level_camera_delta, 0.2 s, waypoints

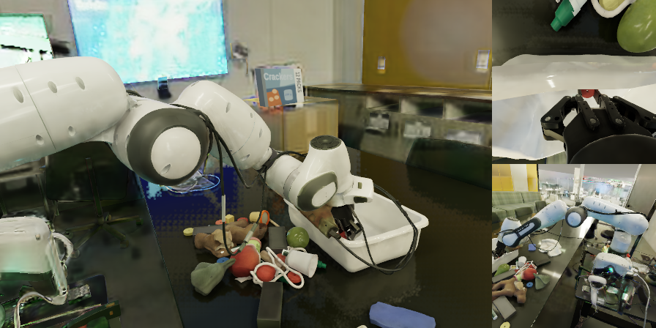R 257 490 831, 26 90 34, -43 -21 88, 34. Camera 528, -2 30 95, 100 7 0

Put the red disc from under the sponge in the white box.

R505503502501503499519
